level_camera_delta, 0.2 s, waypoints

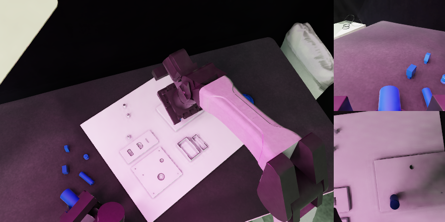R 49 671 334, -19 93 31, 85 0 52, 51. L -255 738 101, -78 25 57, 60 3 80, 29. Camera 757, 0 88 47, 100 0 0

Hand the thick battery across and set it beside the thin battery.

R503508499498501499499 L497505498502498500471
